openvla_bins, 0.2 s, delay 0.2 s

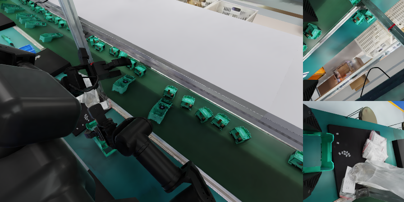R -274 128 767, -58 4 82, 72 -46 53, 79. L -110 -162 736, 74 -26 62, 57 -26 -78, 108. Camera 764, 0 -62 -78

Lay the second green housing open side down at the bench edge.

130 139 130 127 135 115 88 128 128 128 128 128 128 255
